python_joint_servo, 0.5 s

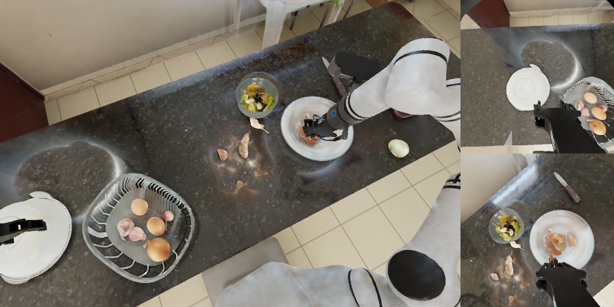R joints 46 43 -95 -99 -83 -105 262, 330 -308 87, 21 0 -98, -61 -78 -13, 8. L joints -76 -41 127 42 83 111 -178, 376 403 143, 8 4 -100, -3 -100 -4, 61. Camera 180 11 645, 32 -15 -93, -43 -90 0
right.servo_j([0.805, 0.750, -1.653, -1.727, -1.447, -1.841, 4.570])
right.gripper.move(0.008)
left.servo_j([-1.330, -0.718, 2.218, 0.738, 1.448, 1.946, -3.111])
left.gripper.move(0.061)

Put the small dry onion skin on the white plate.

right.servo_j([0.402, 0.735, -1.498, -1.768, -1.501, -1.749, 4.344])
right.gripper.move(0.000)
left.gripper.move(0.062)
